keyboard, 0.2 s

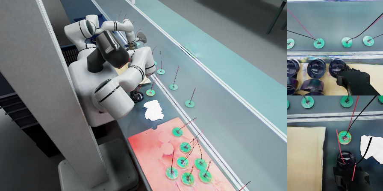R -61 856 781, -2 100 0, 42 1 -91, 64. L -43 838 1124, 18 98 9, 42 1 -91, 3. Camera 869, 0 73 68, 100 0 0

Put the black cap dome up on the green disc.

R> a3 r11 s1 L> a2 r22 s2 x3
